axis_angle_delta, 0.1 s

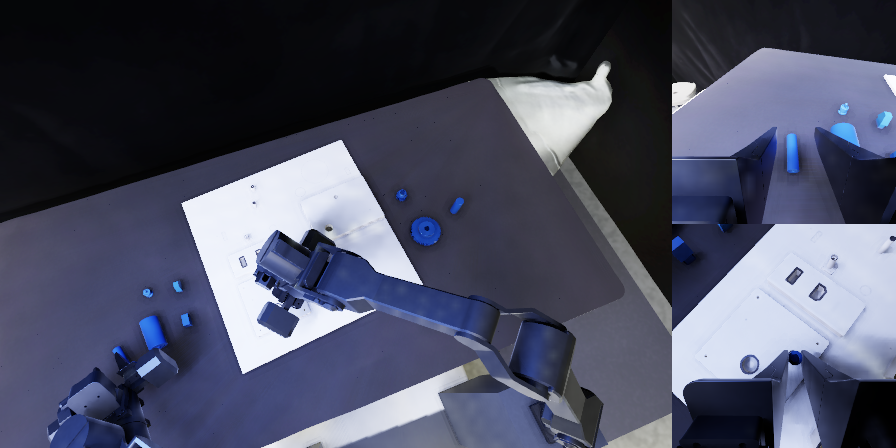R 387 120 47, 36 34 -87, 69 -73 0, 9. L 344 443 75, 85 29 -45, 32 -95 0, 34. Camera 172 98 799, 36 -13 -92, -35 -94 0

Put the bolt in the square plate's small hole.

right position: 0.0 0.0 -0.3; rotation: 0.35 -0.42 0.84 0.3; gripper: 0.2
left position: 0.0 0.0 0.0; gripper: 3.4
